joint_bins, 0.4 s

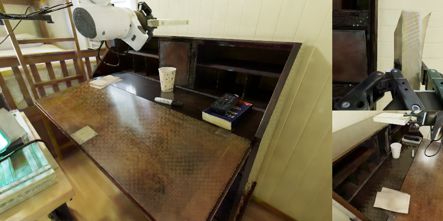R joints -37 -7 12 -149 134 116 -63, 586 -106 304, 96 28 0, -1 2 100, 25. Camera 60 -665 299, 65 60 -47, 68 -73 0

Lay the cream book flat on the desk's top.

122 149 122 152 115 126 134 0
